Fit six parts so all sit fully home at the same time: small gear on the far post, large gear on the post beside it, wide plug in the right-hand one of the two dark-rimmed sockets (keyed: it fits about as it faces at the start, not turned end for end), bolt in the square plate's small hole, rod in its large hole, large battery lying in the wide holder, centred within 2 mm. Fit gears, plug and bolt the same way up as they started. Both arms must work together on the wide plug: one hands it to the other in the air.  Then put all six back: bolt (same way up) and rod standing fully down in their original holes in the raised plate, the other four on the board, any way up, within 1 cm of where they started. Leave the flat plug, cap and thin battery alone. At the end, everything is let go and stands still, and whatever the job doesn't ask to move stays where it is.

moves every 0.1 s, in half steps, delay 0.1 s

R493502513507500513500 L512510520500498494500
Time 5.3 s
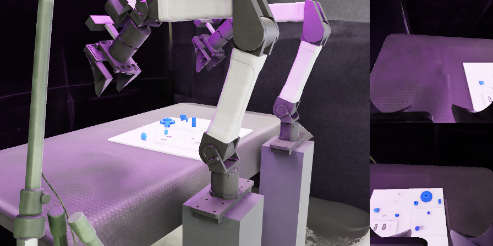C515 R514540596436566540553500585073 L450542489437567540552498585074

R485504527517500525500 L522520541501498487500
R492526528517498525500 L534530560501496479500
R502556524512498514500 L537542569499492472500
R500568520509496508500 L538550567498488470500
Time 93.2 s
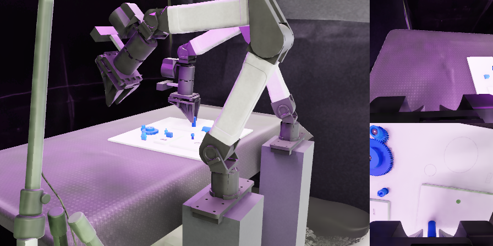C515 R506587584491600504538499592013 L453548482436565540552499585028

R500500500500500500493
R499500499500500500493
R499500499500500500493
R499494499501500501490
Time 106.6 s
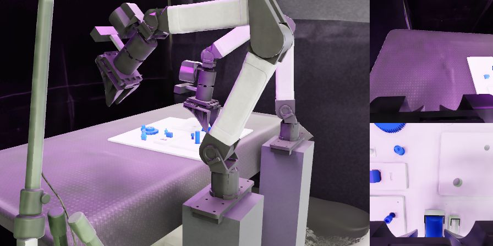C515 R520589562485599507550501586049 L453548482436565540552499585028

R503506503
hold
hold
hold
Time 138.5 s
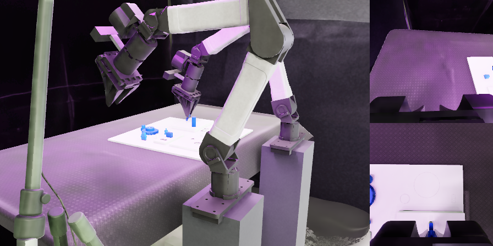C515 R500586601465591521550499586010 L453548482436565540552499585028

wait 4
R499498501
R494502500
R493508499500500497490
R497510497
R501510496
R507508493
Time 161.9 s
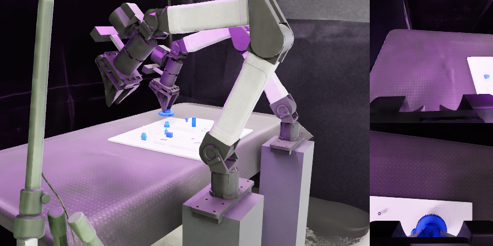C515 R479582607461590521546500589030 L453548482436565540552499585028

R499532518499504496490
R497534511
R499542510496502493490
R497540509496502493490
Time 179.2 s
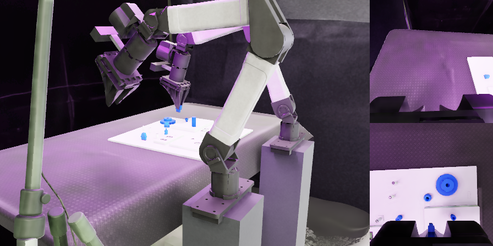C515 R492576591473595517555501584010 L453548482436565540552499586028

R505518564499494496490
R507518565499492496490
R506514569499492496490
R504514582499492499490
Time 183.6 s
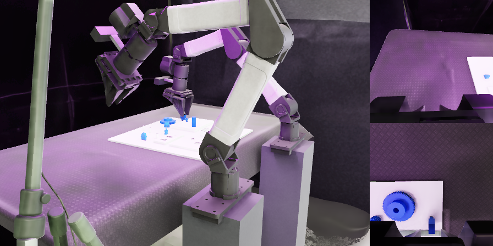C515 R498588617488599507552501585039 L453548482436565540552499586028

R553354459510500513507
R564372451510500513505
R578406439503500506500
R563450449
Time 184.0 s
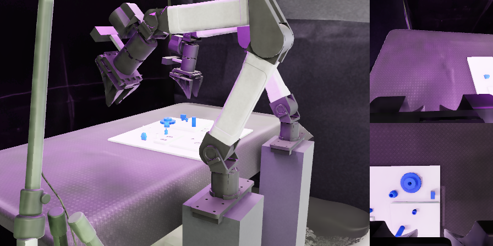C515 R506567611482598511552500585049 L453548482436565540552499586028

R545478465
R529490475
R528488477
R526482478
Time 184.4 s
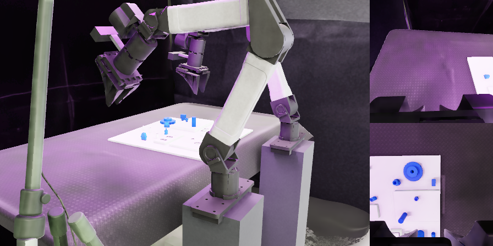C515 R512564607483598510552500585049 L453548482436565540552499586028

R526476478
R524480481
R521484484
R518488487
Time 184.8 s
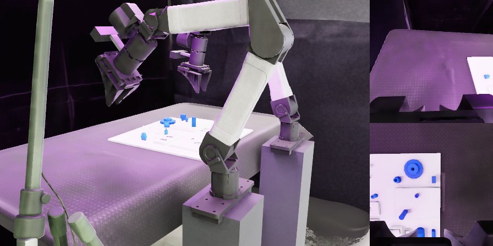C515 R513563606483598510552500585049 L453548482436565540552499586028

R517490486
R517490486
R517490486
R511490491
R507492496
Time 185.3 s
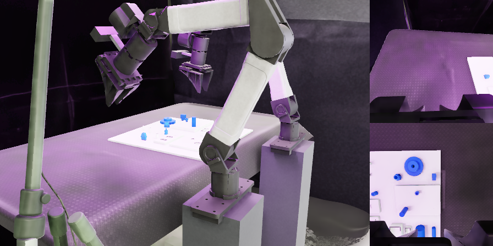C515 R515562605483598510552500585049 L453548482436565540552499586028

R503498497
hold
hold
hold
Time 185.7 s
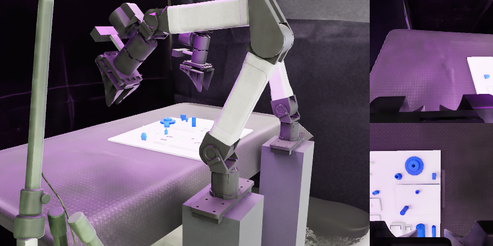C515 R515561604483598510552500585049 L453548482436565540552499586028

hold
hold
hold
hold
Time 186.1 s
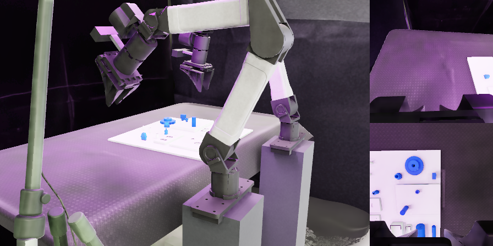C515 R515561604483598510552500585049 L453548482436565540552499586028

hold
hold
hold
hold
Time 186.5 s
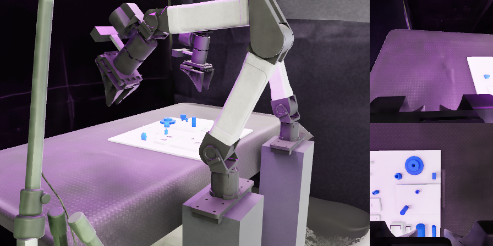C515 R515561604483598510552500585049 L453548482436565540552499586028

hold
hold
hold
hold
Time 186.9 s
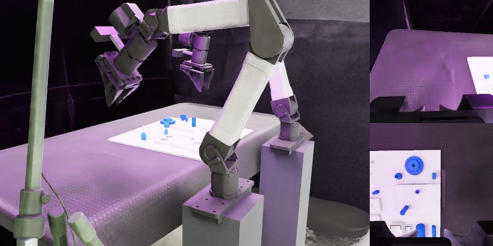C515 R515561604483598510552500585049 L453548482436565540552499586028

done
